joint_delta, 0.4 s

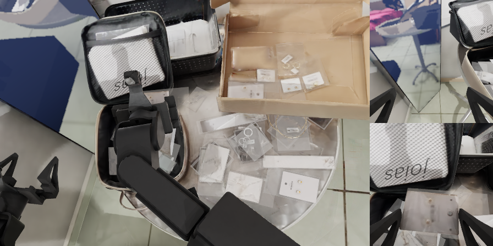R joints -56 13 77 -75 -61 -44 41, 593 -17 139, 66 17 -73, 26 -97 1, 82. L joints -4 -5 2 104 4 1 -32, 443 239 117, 93 3 -38, 3 -100 -1, 99. Camera 378 -206 750, 28 16 -95, 14 -98 -13

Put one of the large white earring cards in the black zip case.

R540455508543510489456494
